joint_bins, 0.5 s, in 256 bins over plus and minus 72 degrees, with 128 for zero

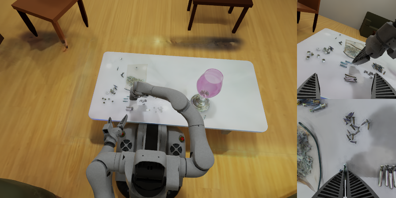R joints 27 8 -116 -65 -109 46 -20, 568 181 35, 27 26 -93, -96 1 -27, 4. L joints 142 -17 -8 -167 -17 31 -12, 350 244 133, 92 -4 -39, 10 -94 33, 119. Camera -126 8 1333, 47 3 -88, 7 -100 1

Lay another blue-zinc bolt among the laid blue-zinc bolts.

127 128 128 129 127 128 128 0 128 128 128 128 128 128 128 252
